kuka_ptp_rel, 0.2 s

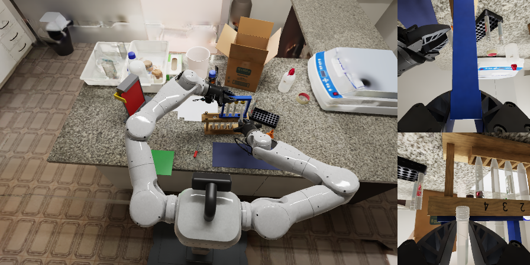R joints 25 -23 -37 -125 -75 -5 37, 529 -161 159, 87 26 -42, -28 96 0, 15. L joints -20 -70 21 -57 87 -14 53, 558 -105 286, 9 -90 -42, 100 10 1, 20. Camera -166 30 1079, 54 3 -84, 8 -100 1

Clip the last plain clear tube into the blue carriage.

R: PTP_REL {A1 0.06, A2 -0.11, A3 0.08, A4 0.12, A5 0.15, A6 -0.09, A7 0.00}
R: GRIP(0.0)
L: PTP_REL {A1 0.06, A2 0.02, A3 0.02, A4 -0.06, A5 0.02, A6 0.07, A7 -0.05}
L: GRIP(0.0)
